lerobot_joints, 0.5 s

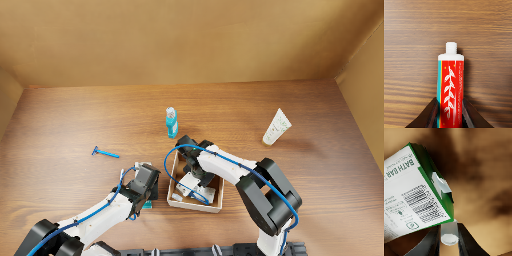R joints 38 111 68 -48 0 -100, 263 -48 22, -2 0 -100, 67 74 -1, 18. L joints -30 82 28 -16 -13 -28, 243 151 16, 41 2 -91, 3 -100 -1, 22. Camera 26 -2 854, 49 -3 -87, -5 -100 1
{"right_j1.pos": 38.3, "right_j2.pos": 110.5, "right_j3.pos": 68.2, "right_j4.pos": -48.2, "right_j5.pos": -0.1, "right_j6.pos": -100.5, "right_grip.pos": 18, "left_j1.pos": -30.0, "left_j2.pos": 81.8, "left_j3.pos": 28.3, "left_j4.pos": -15.9, "left_j5.pos": -13.2, "left_j6.pos": -27.7, "left_grip.pos": 23}

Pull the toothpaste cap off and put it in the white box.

{"right_j1.pos": 38.3, "right_j2.pos": 110.6, "right_j3.pos": 68.2, "right_j4.pos": -48.1, "right_j5.pos": -0.1, "right_j6.pos": -100.5, "right_grip.pos": 32, "left_j1.pos": -30.0, "left_j2.pos": 81.5, "left_j3.pos": 28.2, "left_j4.pos": -15.9, "left_j5.pos": -13.2, "left_j6.pos": -27.6, "left_grip.pos": 45}
